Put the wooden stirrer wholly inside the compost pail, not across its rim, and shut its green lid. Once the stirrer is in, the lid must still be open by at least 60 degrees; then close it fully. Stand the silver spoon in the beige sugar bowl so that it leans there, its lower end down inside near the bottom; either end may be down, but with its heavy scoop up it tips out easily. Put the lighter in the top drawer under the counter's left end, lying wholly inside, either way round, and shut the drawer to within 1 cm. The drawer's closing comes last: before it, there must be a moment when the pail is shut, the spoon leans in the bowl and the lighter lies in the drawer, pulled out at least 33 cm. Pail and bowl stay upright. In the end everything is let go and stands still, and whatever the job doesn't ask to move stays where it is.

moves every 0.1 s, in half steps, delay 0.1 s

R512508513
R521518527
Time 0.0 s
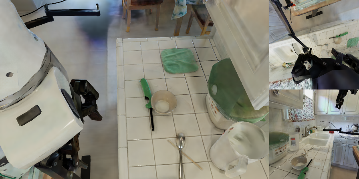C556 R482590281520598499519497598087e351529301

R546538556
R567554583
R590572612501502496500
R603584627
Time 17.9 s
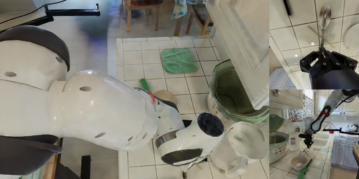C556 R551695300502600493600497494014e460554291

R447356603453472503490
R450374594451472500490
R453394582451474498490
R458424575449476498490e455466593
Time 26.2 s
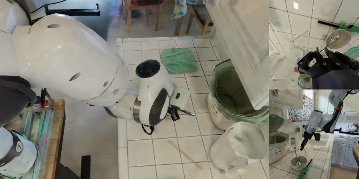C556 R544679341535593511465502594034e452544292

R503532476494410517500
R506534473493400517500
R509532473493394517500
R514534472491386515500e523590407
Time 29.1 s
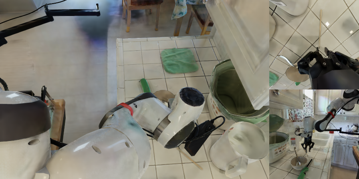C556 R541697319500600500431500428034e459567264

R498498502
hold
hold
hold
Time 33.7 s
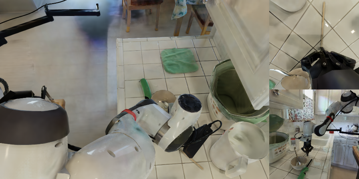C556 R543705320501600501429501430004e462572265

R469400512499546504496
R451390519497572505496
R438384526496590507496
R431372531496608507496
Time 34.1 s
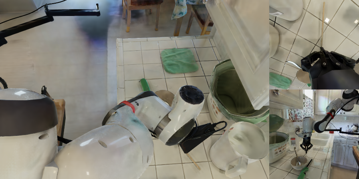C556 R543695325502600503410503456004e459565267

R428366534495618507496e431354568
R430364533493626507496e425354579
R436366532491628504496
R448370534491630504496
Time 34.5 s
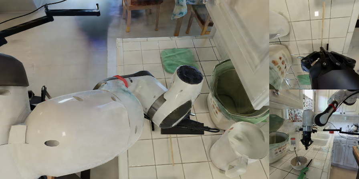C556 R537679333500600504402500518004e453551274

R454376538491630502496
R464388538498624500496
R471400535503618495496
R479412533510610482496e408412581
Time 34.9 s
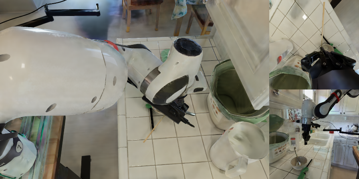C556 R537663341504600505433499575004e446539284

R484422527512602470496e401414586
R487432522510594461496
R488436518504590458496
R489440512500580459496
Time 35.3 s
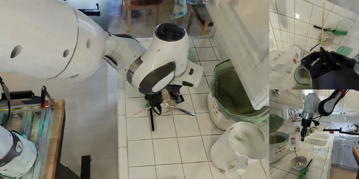C556 R540655348525596508478497597004e438532293

R494442511496574460496
R498446510494566460496
R505448507493560462496
R520444514491544455496
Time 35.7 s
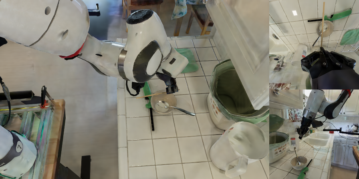C556 R542649353545589497511498599004e433528303

R535438517486532448496
R560428526480522435496
R576420536478516426496
R584422541478512426496
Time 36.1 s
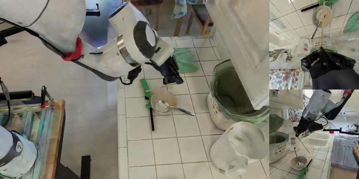C556 R549641358569571485522499598004e432528309

R585432546481508431496
R573448535485506444496
R562460525488506457496
R543472509493506472496
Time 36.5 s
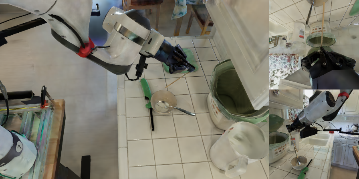C556 R559634365587546480522500597004e435531315

R527478499495506483496
R516480493496506491496
R510478492495506493496
R506478491495506493496
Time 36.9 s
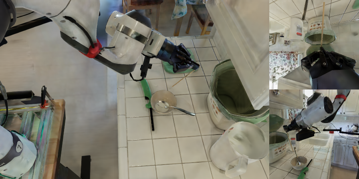C556 R561634366588542480523498597004e437533316

R504480493495506493496
R501484494495504495496
R498490498
R498494498
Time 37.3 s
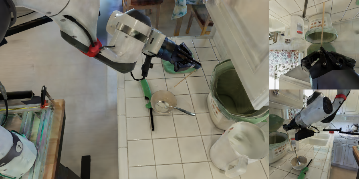C556 R562632365589539477525500597004e437533316

R498496498
hold
hold
hold
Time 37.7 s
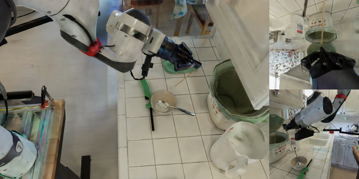C556 R562631365589539477525500597004e437533316

hold
hold
hold
hold
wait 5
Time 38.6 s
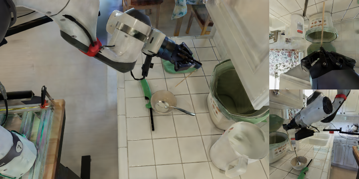C556 R562631365589539477525500597004e437533316

hold
R511486498499502496496
R525472495498502491496
R555444493496502481496
R581422492493502472496
R595418493492502470496
R603428494492502470496
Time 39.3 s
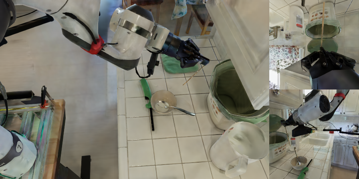C556 R570620363592528474527500596004e438534316

R608456499493500474496
R614480502494500478496
R619504508495498483496
R625516509495498485496
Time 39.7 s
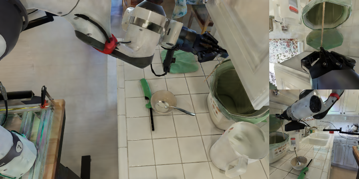C556 R583612361594517472529500596004e443538316

R612532510496498489496
R600542512498498491496
R585566513498498500496
R577586513499496504496
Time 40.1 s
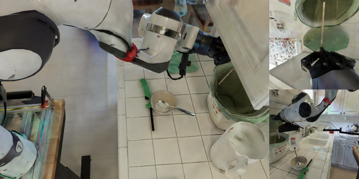C556 R595615360595514471530499596004e452546317

R575604513500496508496
R575616511504494513496
R573620511504494513496
R570620508503494515496e556606515
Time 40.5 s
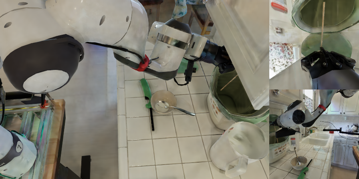C556 R603629359593520471530500595004e459556318

R564616509503494515496
R557612509505496513496
R553606513505496513496
R548606514504496513496
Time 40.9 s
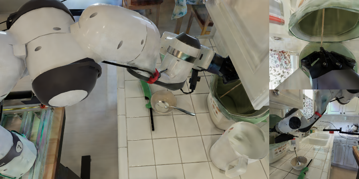C556 R610643358592528472529500596004e465567318

R547606511504496513496
R545606509504496513496
R541600508504496513496
R539594508504496513496
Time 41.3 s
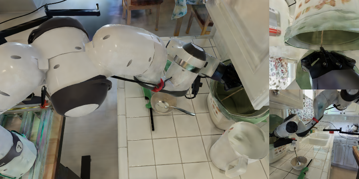C556 R614655357590534473529500596004e469578318

R529570510502496509496
R520550512503496505496
R513534515
R509526516
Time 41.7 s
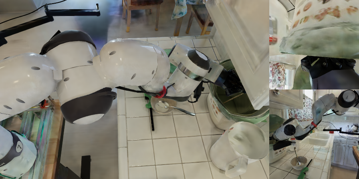C556 R617661357589537473529500596004e471586319

R505524515
R503526515
R502524511
R500518508
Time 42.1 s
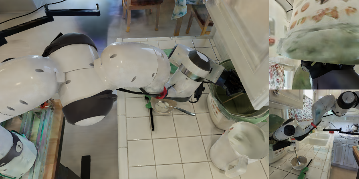C556 R618663358589538474528500596004e471588319

R501508506
R501500506
R499494504
R500494502
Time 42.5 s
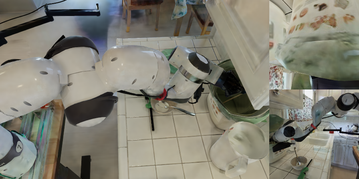C556 R618664359589538475527500596004e471590319

R498496498
R499498496
R499498496
R499498496
R498498498
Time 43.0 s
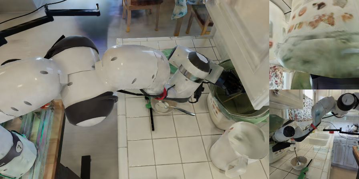C556 R618664359589538475527500596004e471590319

hold
hold
hold
hold
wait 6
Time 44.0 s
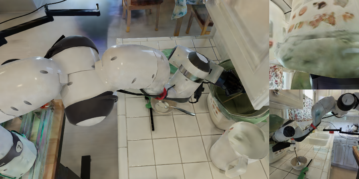C556 R618663359589538475527500596004e471590319

hold
R496502499
R496502497
hold
hold
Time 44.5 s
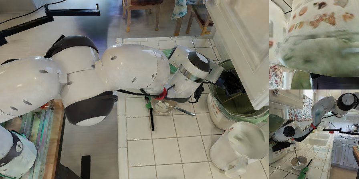C556 R618664359589538475527500596004e471590319

hold
hold
hold
hold
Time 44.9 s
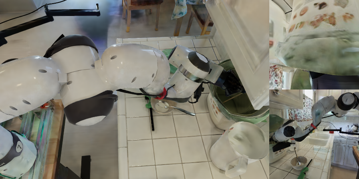C556 R618664359589538475527501596004e471589319

hold
R500500498500502500521
R500500500500502500521
R500498500500502500519
R500498500500502500509
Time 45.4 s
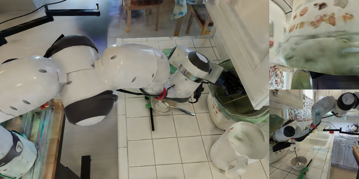C556 R618664359589538475527500596024e471589319

R491482502499502496500
R483466503497500493500
R466436507496500487500
R453408513493500482500
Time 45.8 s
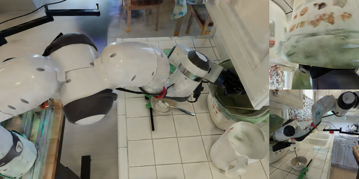C556 R616661359589537474528499596024e470584320

R436382516491498476500
R421366519489498473500
R420368525489498473500
R423376527491498474500
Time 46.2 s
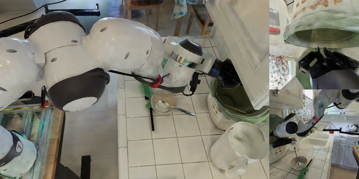C556 R609644361592527472530499596024e465570321

R436388542491496476494
R450398555491496476494
R465396581489498473487
R475390603489498471491
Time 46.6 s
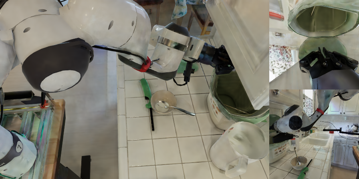C556 R601629366594516470531500595016e459559324

R483390615489498471486
R489394618489498471493
R498412600490498478492
R506430581491500482500
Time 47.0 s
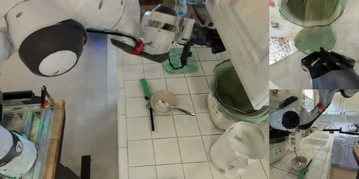C556 R596613381595503469531499595002e455557329

R514458554492500488500
R518480534493500493500
R520496524495498497500
R518504522495498497500
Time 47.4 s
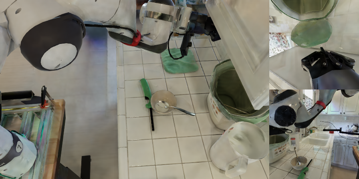C556 R596608384595499468532498595000e454557332

R518504524495498497500
R517502526495498497500
R516498524
R513492519
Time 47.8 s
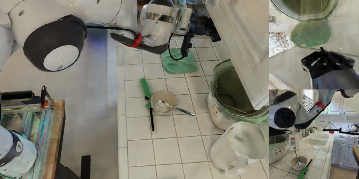C556 R597610386595498469531500595000e455559333

R510488512
R505488505
R502490500
R500494498
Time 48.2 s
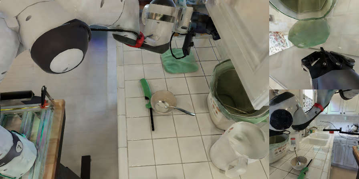C556 R598608388595496469531500595000e456561334

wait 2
R496502497
R496502497
R496502497
R496502497
R496502497
R496502497
R496502497
hold
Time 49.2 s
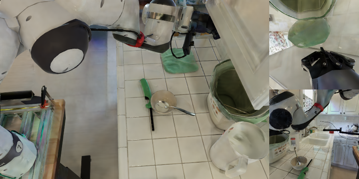C556 R598608388595496469531500595000e456561334

hold
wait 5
R515496495
R533496488
R555496482
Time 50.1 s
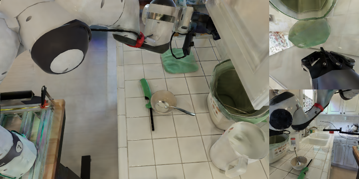C556 R599608386595496468532500595000e457562333

R573496482
R574508488
R570518496
R548534506
